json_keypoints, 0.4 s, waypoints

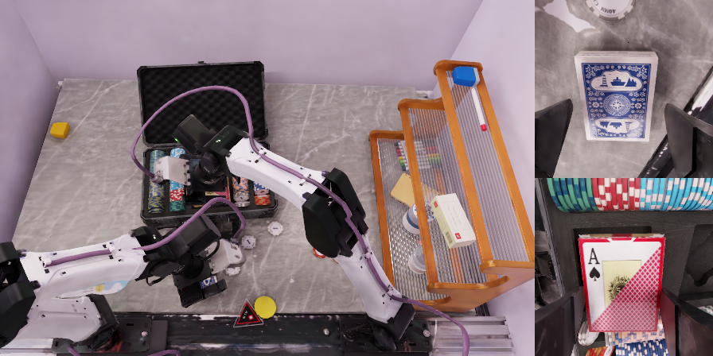R 326 93 82, 13 35 -93, 98 13 18, 65. L 121 115 29, 13 -35 -93, -95 -32 -1, 86. Camera -166 1 953, 52 -5 -86, -1 -100 5
{"right": {"points": [311.2, 51.1, 193.2, 284.8, 87.1, 73.9, 368.0, 98.0, 89.3]}, "left": {"points": [105.0, 158.0, 140.2, 70.5, 98.6, 28.5, 171.0, 132.4, 29.8]}}

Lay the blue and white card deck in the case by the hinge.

{"right": {"points": [307.8, 50.6, 187.8, 288.8, 88.1, 69.9, 358.0, 97.1, 82.9]}, "left": {"points": [105.8, 156.5, 138.1, 72.5, 96.0, 26.6, 172.5, 131.3, 28.0]}}
